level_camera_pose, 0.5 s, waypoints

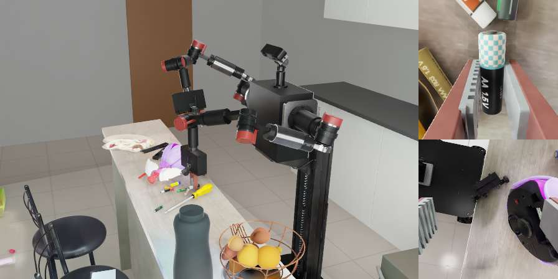R -68 624 1888, 19 93 -30, -85 1 -52, 62. L -64 816 1676, 1 100 0, -54 0 84, 14. Camera 837, 0 34 94, 100 0 0
R483656722519593470415501448062 L484704669501600500446500584014

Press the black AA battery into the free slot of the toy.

R483656722519594470415501448061 L487705674501600500446500584008
